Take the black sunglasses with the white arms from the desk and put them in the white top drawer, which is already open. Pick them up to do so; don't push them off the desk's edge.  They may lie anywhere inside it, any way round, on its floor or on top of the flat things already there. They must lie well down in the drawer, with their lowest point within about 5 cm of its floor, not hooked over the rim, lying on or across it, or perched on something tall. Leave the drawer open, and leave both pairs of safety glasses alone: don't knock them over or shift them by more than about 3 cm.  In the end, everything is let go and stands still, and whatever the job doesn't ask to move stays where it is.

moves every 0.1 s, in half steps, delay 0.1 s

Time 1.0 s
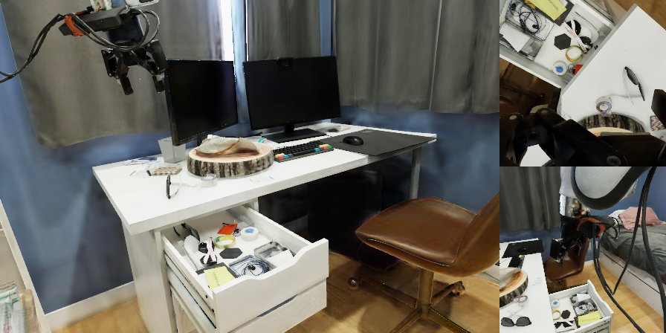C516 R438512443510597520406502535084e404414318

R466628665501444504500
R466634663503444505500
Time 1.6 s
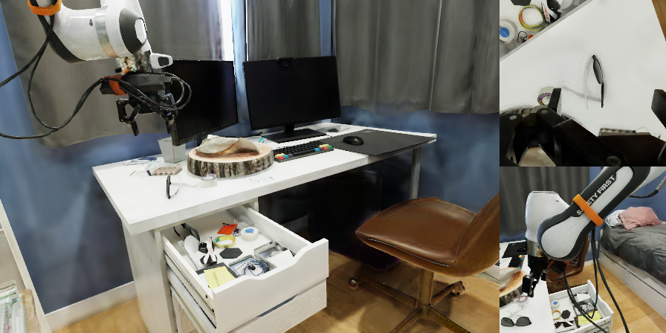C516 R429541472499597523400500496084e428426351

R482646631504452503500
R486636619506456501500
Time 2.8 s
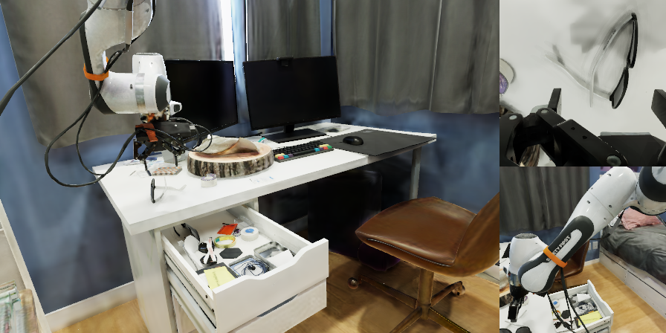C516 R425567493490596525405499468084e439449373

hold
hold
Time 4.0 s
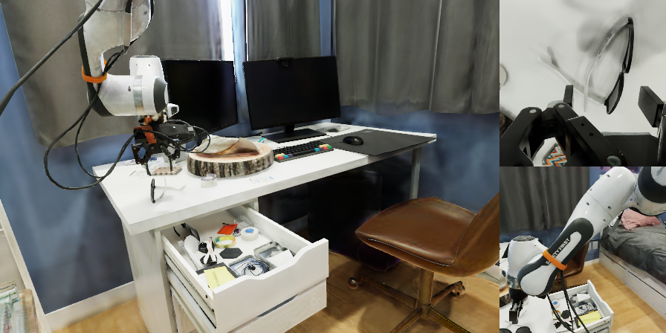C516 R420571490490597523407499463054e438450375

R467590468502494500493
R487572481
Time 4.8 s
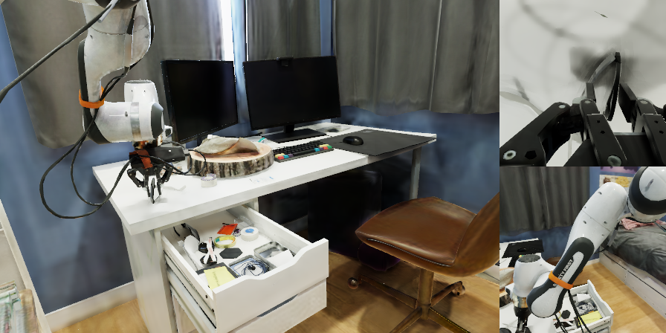C516 R417584487490597523409500459016e437455378

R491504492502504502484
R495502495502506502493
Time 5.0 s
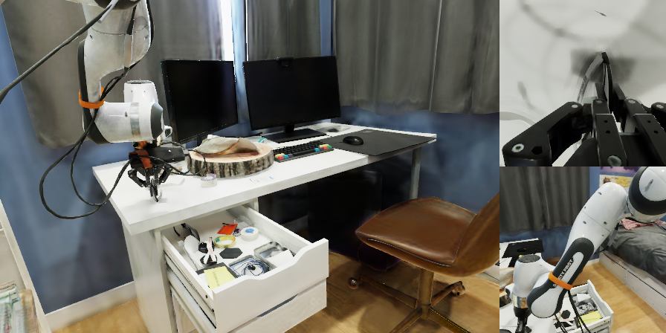C516 R417584487490597523409500459005e437455378

R495502495
R497496493
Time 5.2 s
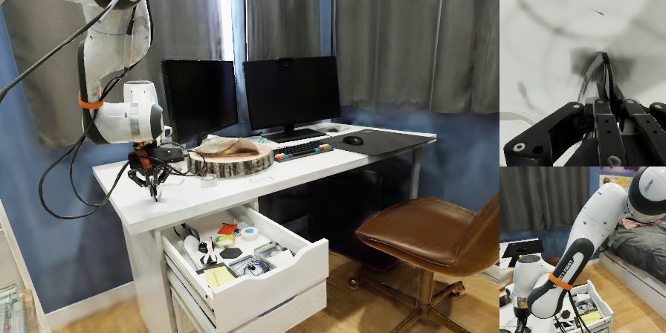C516 R417584487489597524408499461005e437455378

R497488493
R499470492
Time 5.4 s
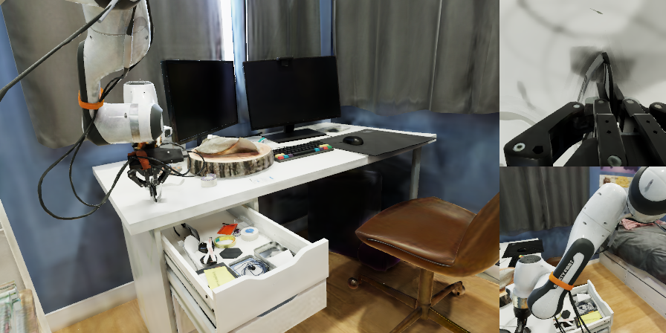C516 R416584487489596524408499461005e437455378

R500454490
R504430489
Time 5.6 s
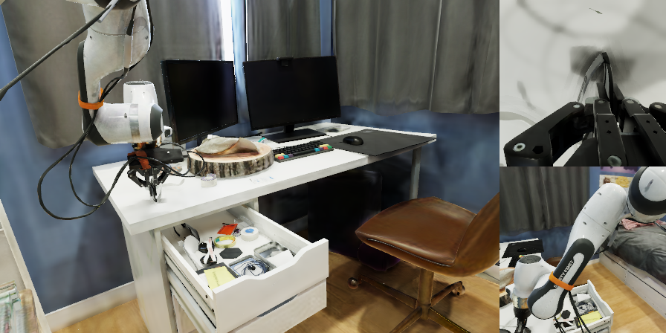C516 R416584487489596524408499461005e437455378

R507408485
R510410479
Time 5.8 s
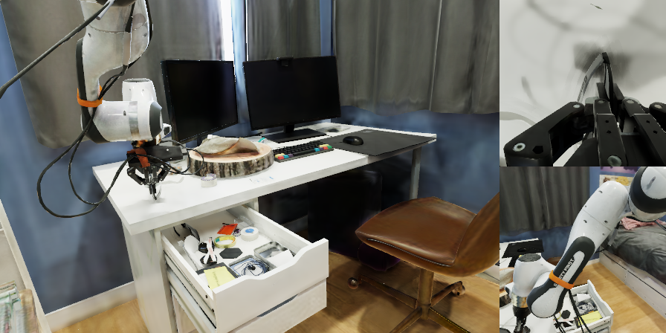C516 R417579488489596526408500461005e437452376

R511422474
R507446473
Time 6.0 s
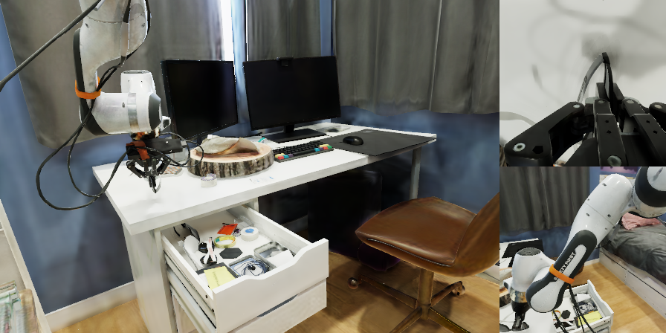C516 R417575488490596526408501461005e437450375

R503464474494500501496
R500476478494498501496
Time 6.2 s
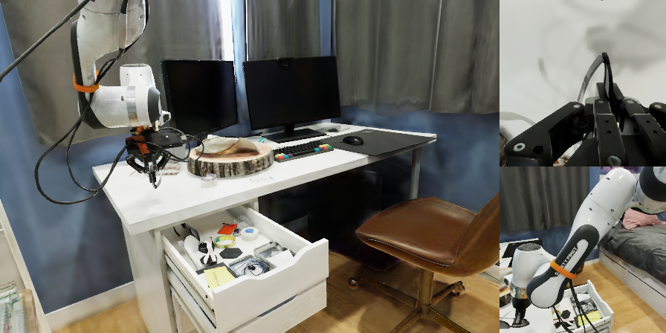C516 R418573487491596526408501461005e437448373

R499480482495498503496
R499478484
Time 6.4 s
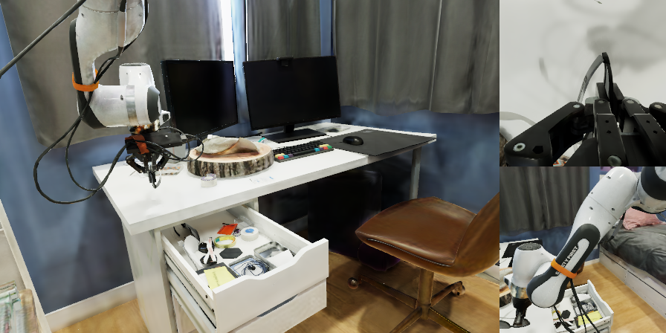C516 R418573486490596525408501462005e437448373

R501476486
R502478488
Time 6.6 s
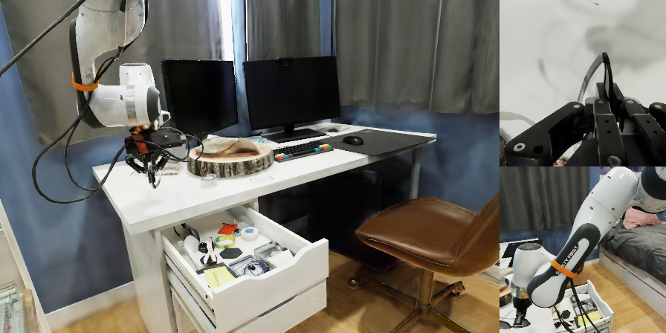C516 R417572486489596525407500462005e438447373

R501482492
R501490494
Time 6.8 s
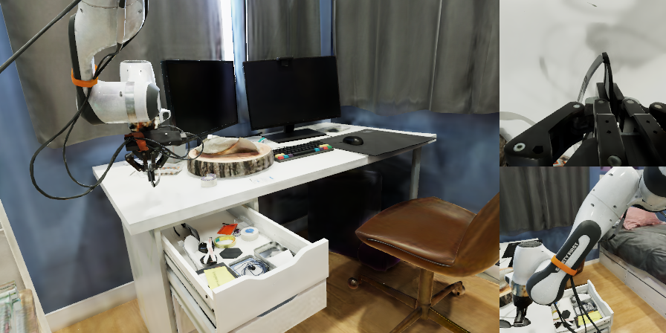C516 R418570485489596524408499462005e438446372

hold
hold
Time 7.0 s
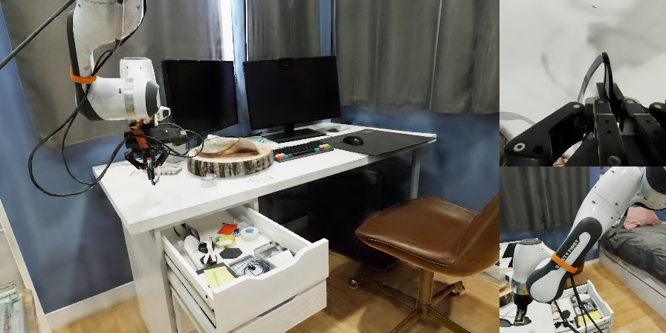C516 R418570484489597524408499461005e438445371

R500506502
R499504504
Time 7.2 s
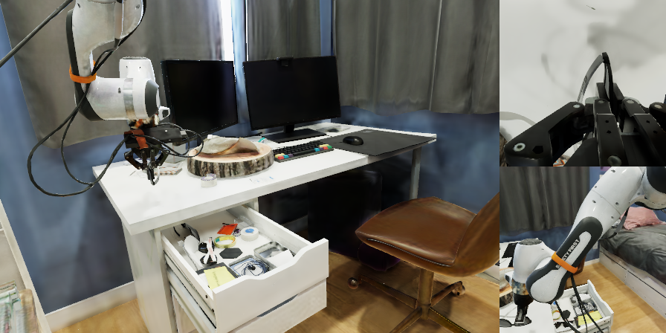C516 R418570484489597523408499461005e438445371

R501504506
R501502506
R501502506
R501502506
R499502506
R499502506
R511502494
R522502482500498500496
R550500448500494502496
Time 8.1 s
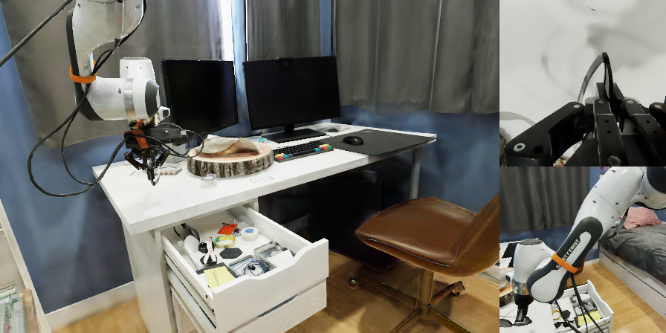C516 R419570484489597523408499460005e438445371

R574498418499490504496
R596492387499488506496
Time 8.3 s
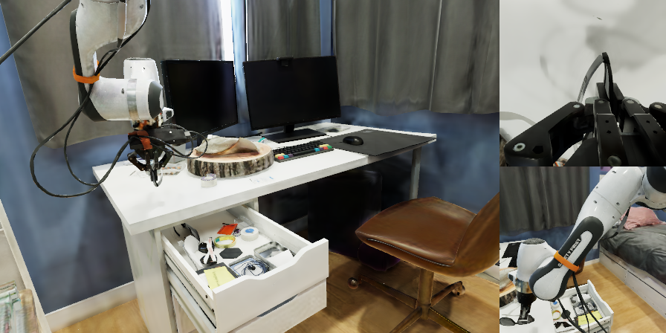C516 R423571480488597522409498459005e442444368

R612486368499486506496
R614482356499486506496
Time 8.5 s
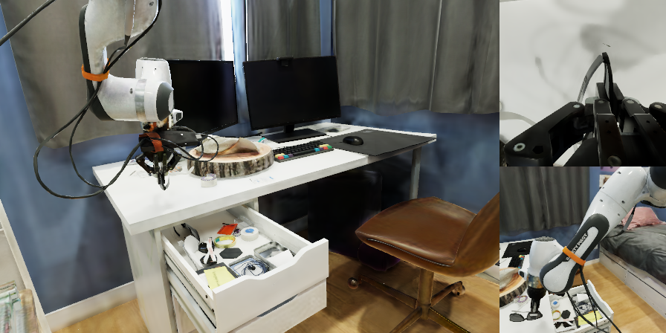C516 R432572473484597521410495456005e447443363

R612480352499484504496
R609482351499484504496
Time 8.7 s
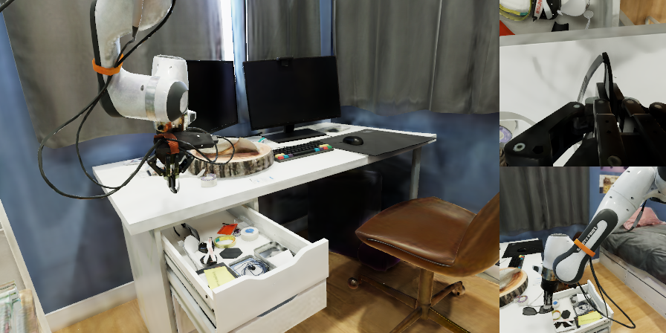C516 R442571463481596520412493453005e453440356

R604484352498484502496
R604496354498484502496
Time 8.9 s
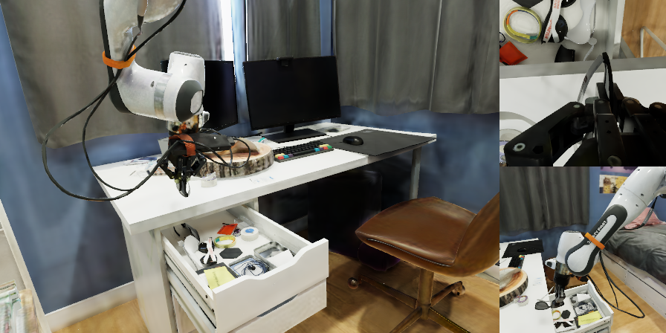C516 R451571453479596520414492449005e457438348

R604506356495484503496
R598530363495482503496
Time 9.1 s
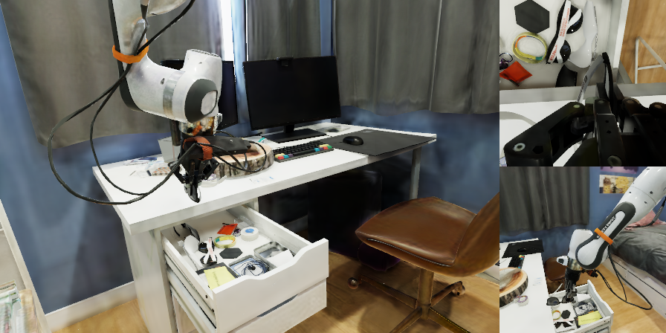C516 R460572442477596518416490446005e461436341

R594548373495482503496
R581580391497482504496
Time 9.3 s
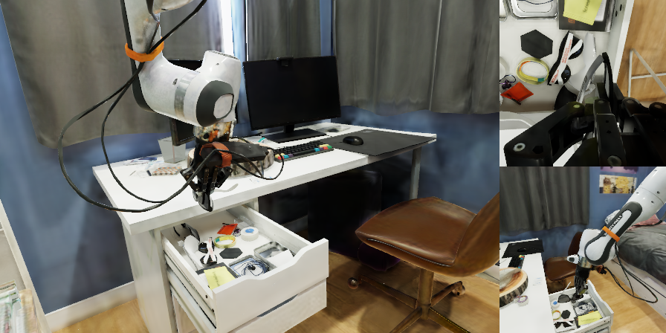C516 R468575431475596516419489443005e464437335

R570608409497484506496
R553638432497486504496
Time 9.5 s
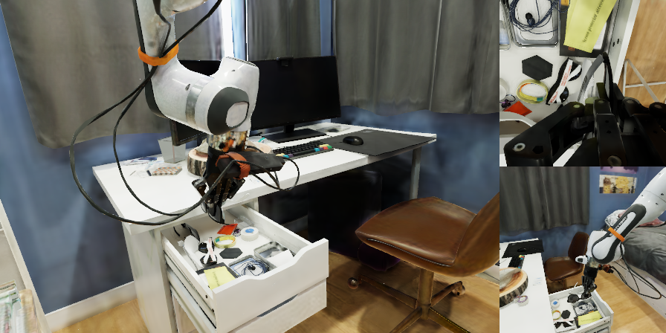C516 R474581423474595514421487440005e467439332

R543656455499490504496
R533652484502492500496
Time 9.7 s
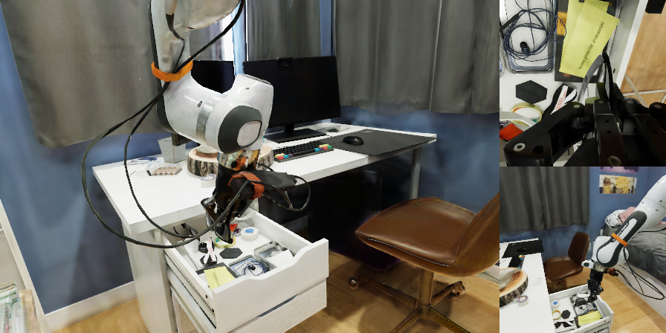C516 R477591416472595512423484439005e472444332

R524644502504494499496
R518614513
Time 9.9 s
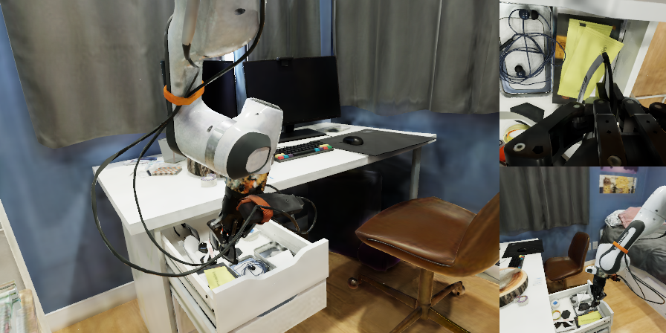C516 R478601413470595512423484438005e477451333

R515590519
R515564519
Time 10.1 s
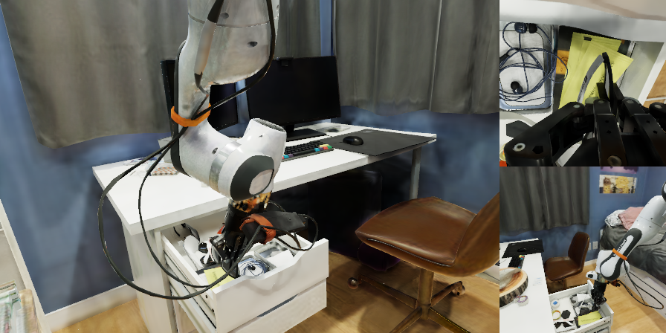C516 R478609414469594512424483437005e480458336

R517548517501498494496
R516532513501498494496
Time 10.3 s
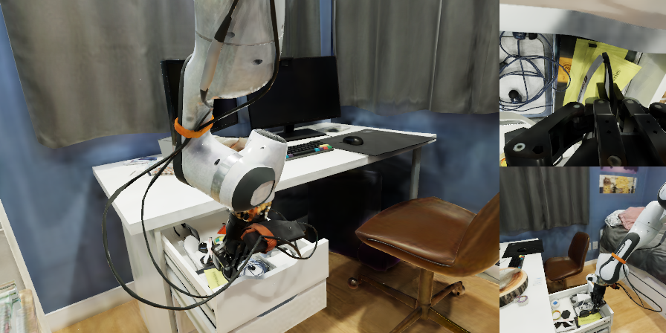C516 R478612414469594512424483437005e481460337

R514522511501498494496
R514514511501498494496
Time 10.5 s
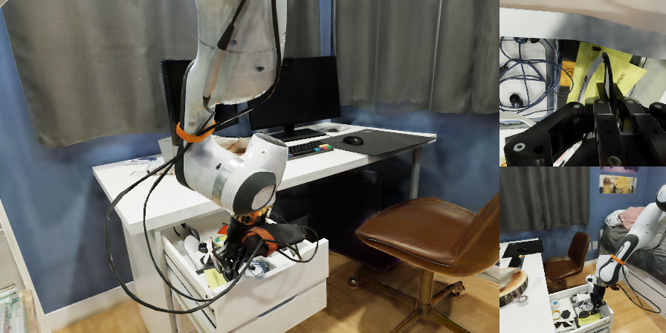C516 R479613414469594512424483438005e481461337

R513512508501496494496
R513512508501496494496
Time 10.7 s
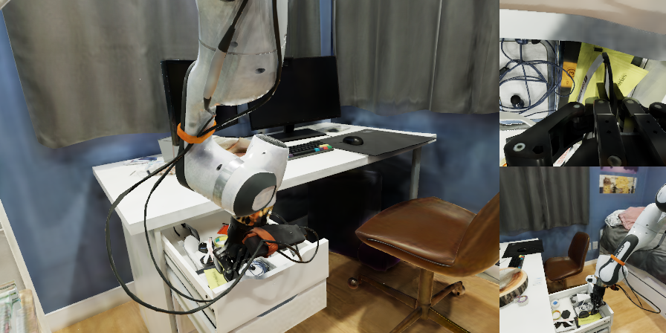C516 R479613415470594512424484437005e481461337

R509510508
R503508507
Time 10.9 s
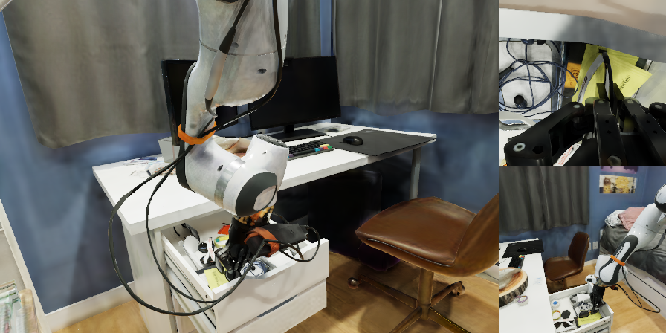C516 R480614415471595512425485436005e481462338

R501504504
hold
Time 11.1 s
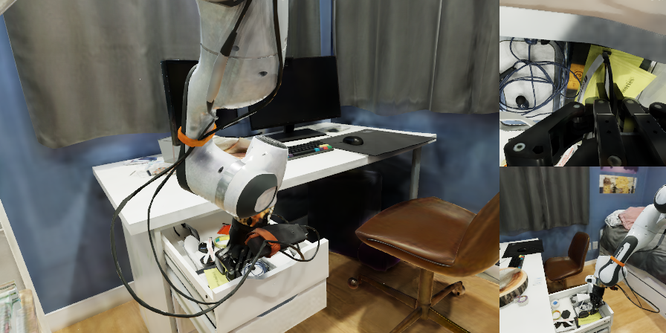C516 R480615416471595513425486435005e481462338

hold
hold
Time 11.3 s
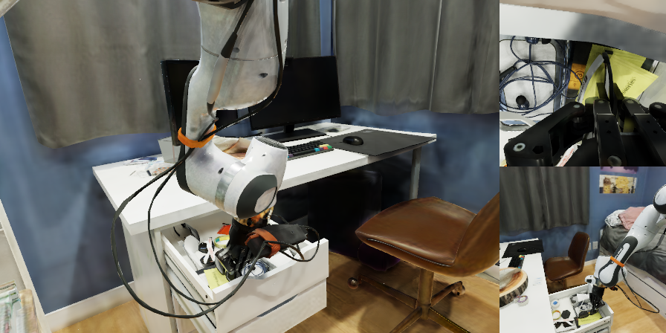C516 R480615416471595513425486436005e481463339

hold
hold
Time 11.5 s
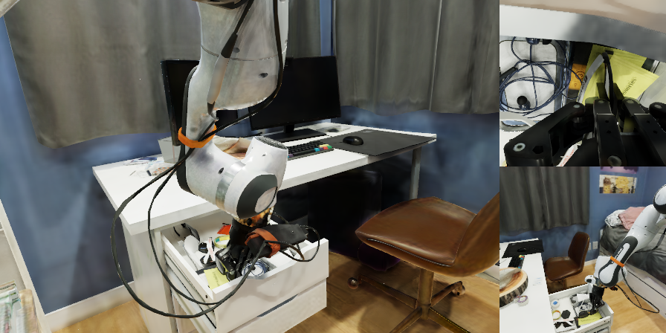C516 R480615416471595513424486436005e481463339

R498498498500502500540
R498498498500500500540
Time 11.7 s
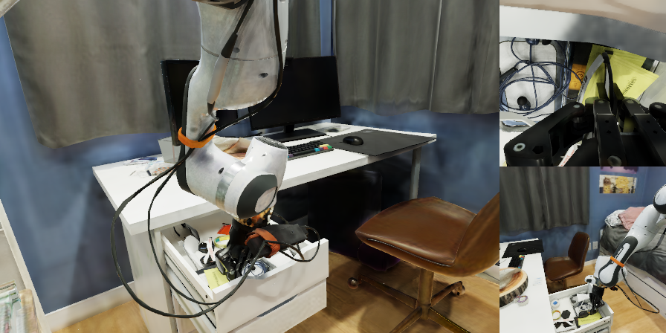C516 R480615416472595513424486436007e481463339

R498496498500500500540
R498496498500500500540
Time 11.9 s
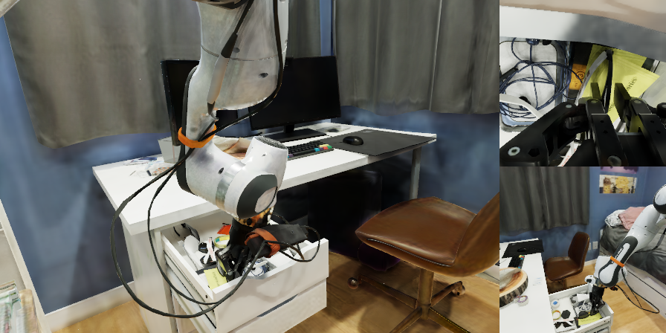C516 R480615416472595513424486436024e481463339

R501484496500500500540
R503470494500500500540
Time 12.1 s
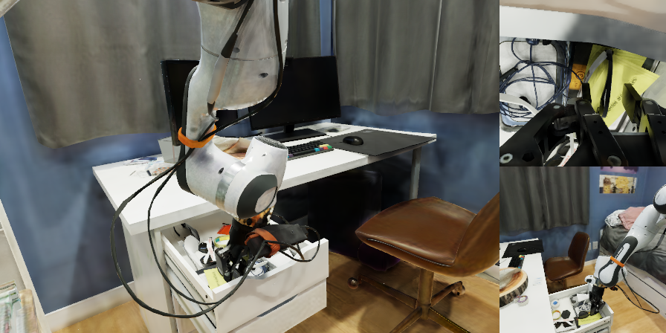C516 R480615416472595513424486436041e481463338

R507432493500500500540
R512394490500500500534
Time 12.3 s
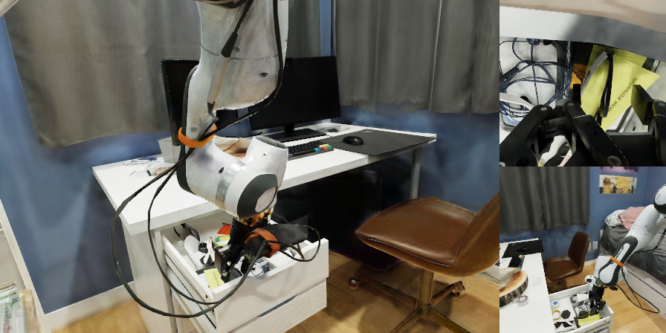C516 R481613417472595513424487437058e481462338

R513356482498500502526
R511334472496500501518
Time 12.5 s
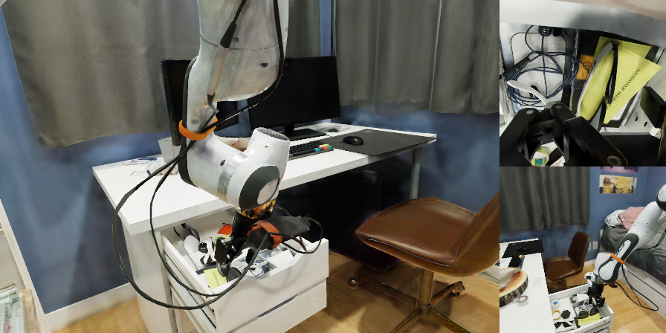C516 R484606418473595515424488437074e480457334

R504350466493500503509
R497376463493498503500
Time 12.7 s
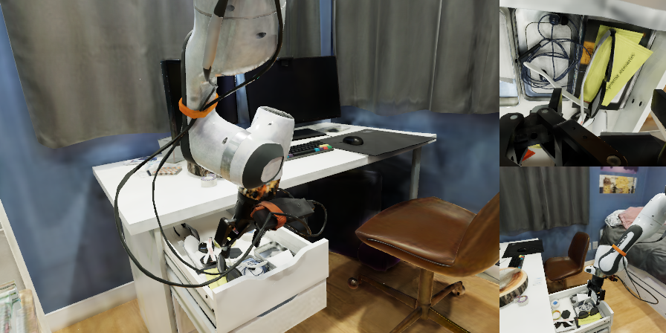C516 R486595418473595515423488438084e477451330

R488422465495496503500
R483456472497494504500
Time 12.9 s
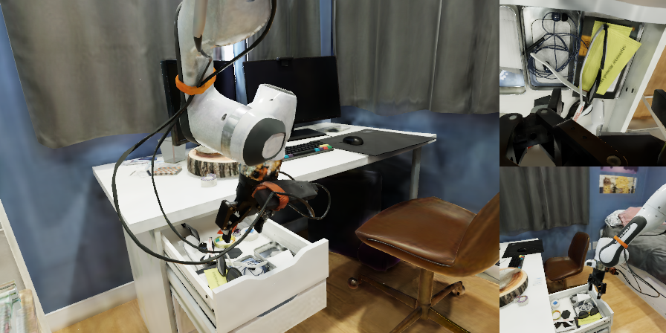C516 R487588416474595514422487438084e475446328

R482478478499494504500
R481486484499494506500
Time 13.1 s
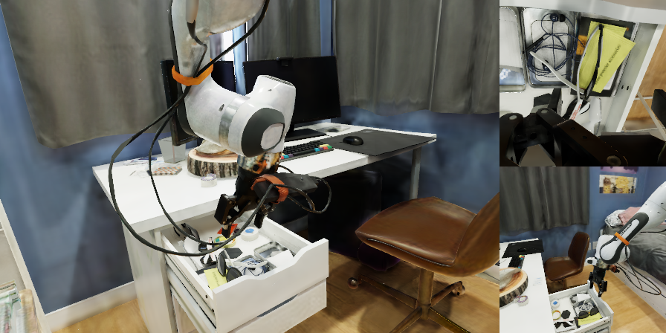C516 R486587415474596513422487438084e474444327

R484486487499496504500
R488484488499496504500
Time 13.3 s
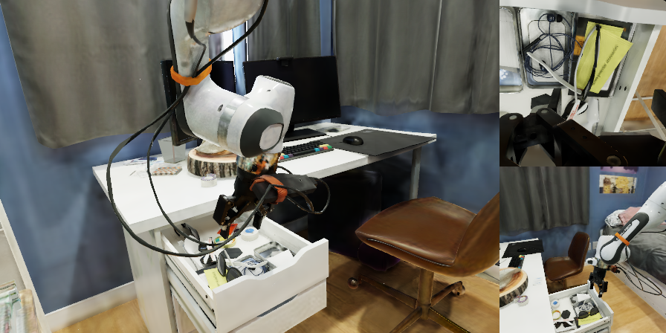C516 R486587415473595513423487438084e473444327

R492484490
R496486491
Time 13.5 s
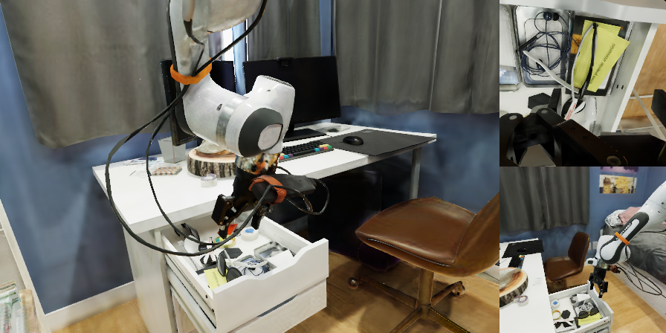C516 R485586414472595513423486437084e473443327

R497490493
R498496498
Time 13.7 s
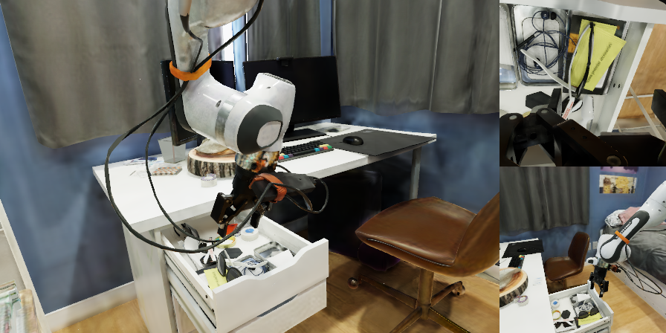C516 R485585414472595512424486437084e472442326

hold
hold
